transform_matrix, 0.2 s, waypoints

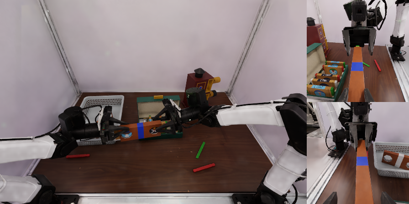R 224 -7 215, -20 96 -20, 98 21 -2, 55. L 206 119 217, 19 -98 -7, -98 -19 0, 21. Camera -176 10 659, 77 0 -63, 0 -100 0
right matrix: -0.026 0.978 -0.205 0.224 0.197 0.206 0.958 -0.007 0.980 -0.015 -0.199 0.215; gripper: 0.055
left matrix: 0.010 -0.982 0.188 0.206 -0.066 -0.188 -0.980 0.119 0.998 -0.002 -0.067 0.217; gripper: 0.021

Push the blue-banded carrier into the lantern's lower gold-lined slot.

right matrix: -0.039 0.984 -0.176 0.227 0.192 0.180 0.965 0.005 0.981 0.004 -0.196 0.212
left gripper: 0.000
